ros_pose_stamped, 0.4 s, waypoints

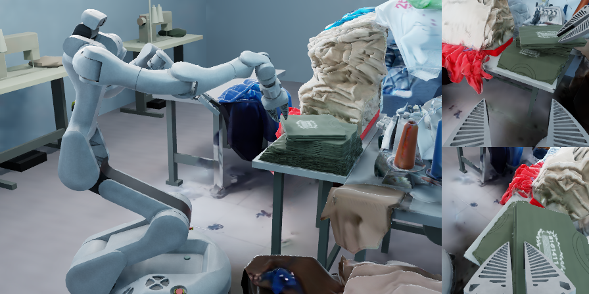R 548 179 193, 28 57 -77, 93 4 37, 25. L 278 353 181, 76 0 -65, 0 -100 -1, 119. Base. Camera 338 -1857 806, -2 94 -34, 100 2 0
right_pose: {position: {x: 0.5475, y: 0.1791, z: 0.1935}, orientation: {x: -0.612, y: -0.714, z: -0.329, w: 0.085}}
right_gripper: {position: 0.0253}
left_pose: {position: {x: 0.2781, y: 0.3529, z: 0.1815}, orientation: {x: -0.908, y: 0.003, z: -0.418, w: 0.004}}
left_gripper: {position: 0.1191}
base: {forward: 0.0000, left: 0.0000, turn_left: 0.000}

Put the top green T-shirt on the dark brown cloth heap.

right_pose: {position: {x: 0.5511, y: 0.1899, z: 0.1915}, orientation: {x: -0.613, y: -0.712, z: -0.332, w: 0.084}}
right_gripper: {position: 0.0257}
left_pose: {position: {x: 0.2781, y: 0.3530, z: 0.1815}, orientation: {x: -0.908, y: 0.003, z: -0.418, w: 0.005}}
left_gripper: {position: 0.1190}
base: {forward: -0.0003, left: 0.0000, turn_left: 0.000}
